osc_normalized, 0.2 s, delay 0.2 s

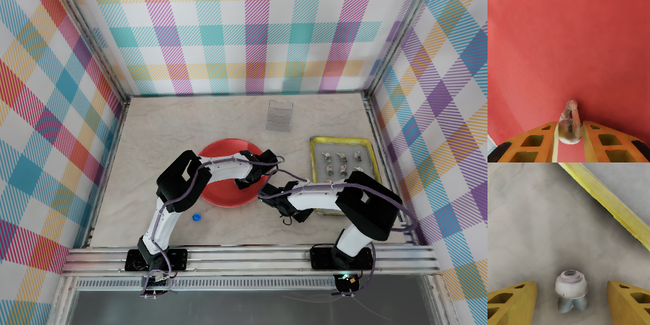R 190 -188 17, 37 -37 -85, -72 -70 -1, 51. L 322 40 24, 47 30 -83, -79 -27 -55, 17. Camera -168 -3 946, 50 2 -86, -1 -100 -2

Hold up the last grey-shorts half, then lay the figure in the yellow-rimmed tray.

[0.000, 0.000, 0.000, 0.000, 0.000, 0.000, -0.12, 0.011, -0.013, 0.075, -0.038, -0.027, 0.002, 1.00]
